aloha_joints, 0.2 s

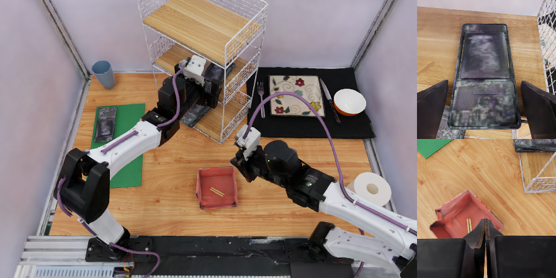R joints 51 56 41 -9 -1 0, 212 -47 209, 57 71 -40, 78 -63 0, 0. L joints -32 95 69 20 -2 0, 452 31 274, 86 -49 -11, -49 -87 0, 86. Camera -162 5 971, 51 2 -86, 1 -100 -2
[-0.560, 1.650, 1.202, 0.341, -0.041, -0.002, 0.99, 0.888, 0.972, 0.708, -0.148, -0.015, 0.005, 0.00]

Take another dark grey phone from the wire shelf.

[-0.560, 1.650, 1.202, 0.341, -0.041, -0.002, 0.95, 0.888, 0.972, 0.708, -0.148, -0.015, 0.005, 0.00]
